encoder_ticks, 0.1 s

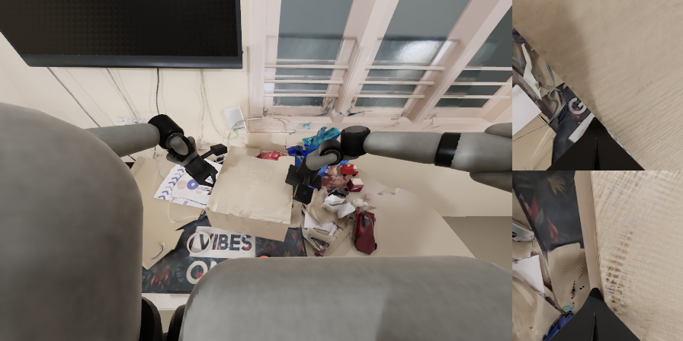R joints -58 49 -72 -100 -23 -30 -60, 411 -72 196, -14 25 -96, 33 92 20, 0. L joints -53 59 -62 -101 49 51 -35, 462 195 195, 2 -39 -92, -75 -62 24, 0. Torso joints 680. Base. Camera 63 61 676, 70 -2 -72, -1 -100 1
1393,2600,1234,905,1790,1704,1361,0,1440,2720,1342,895,2606,2628,1653,0,680,0,0,2048

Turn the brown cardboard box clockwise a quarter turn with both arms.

1390,2620,1212,862,1799,1768,1371,0,1436,2691,1349,926,2574,2629,1621,0,680,0,0,2048
